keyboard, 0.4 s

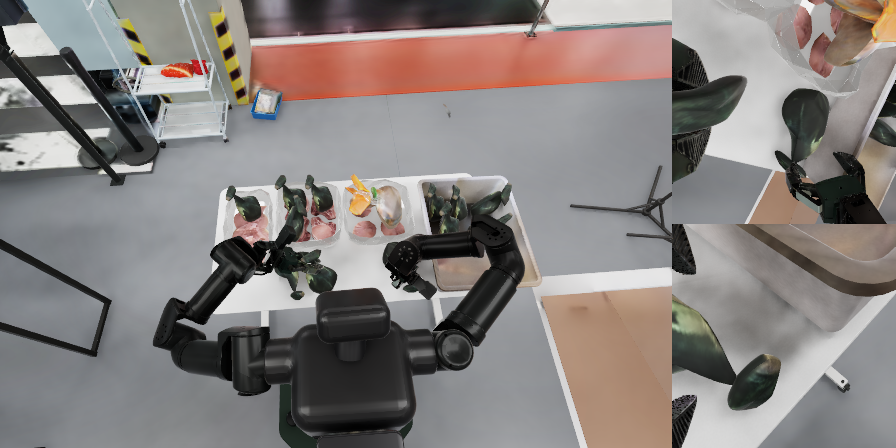R 278 1290 511, 32 89 32, -62 46 -64, 95. L -71 1186 497, 76 63 14, 40 -29 -87, 25. Camera 1374, -1 87 49, 100 1 0

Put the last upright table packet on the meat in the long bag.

L> a68 r60 w69 q1 x25
